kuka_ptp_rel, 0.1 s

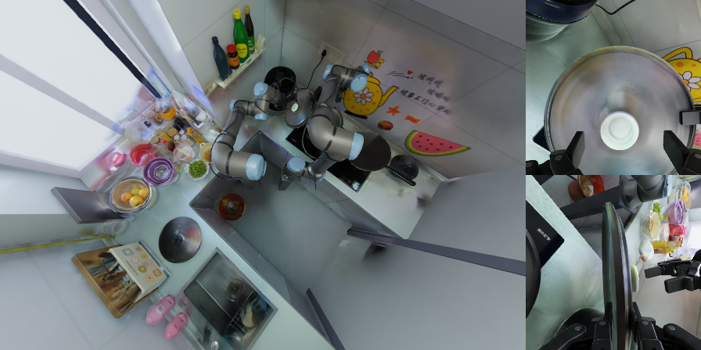R joints -108 -93 -90 -111 134 145, 415 -290 368, -9 76 -64, -8 63 77, 22. L joints -98 -74 -122 -47 50 -30, 394 -157 347, 29 -69 -67, 7 -68 73, 88. Camera -342 -3 1220, 25 3 -97, 4 -100 -2

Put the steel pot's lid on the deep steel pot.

R: GRIP(0.0)
L: PTP_REL {A1 -0.78, A2 -1.03, A3 -0.68, A4 2.61, A5 0.18, A6 -1.29}
L: GRIP(77.2)
